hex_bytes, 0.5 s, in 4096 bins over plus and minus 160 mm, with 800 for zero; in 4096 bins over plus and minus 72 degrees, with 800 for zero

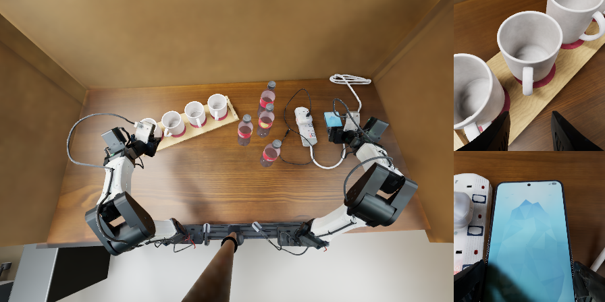R 466 792 388, -5 71 71, 100 2 4, 70. L -331 743 334, 27 67 69, 93 1 -38, 32. Camera 879, -3 94 34, 100 4 0

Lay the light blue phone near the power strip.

7078BBA3F7937F086AB237FA7D48637EE7EF801A89
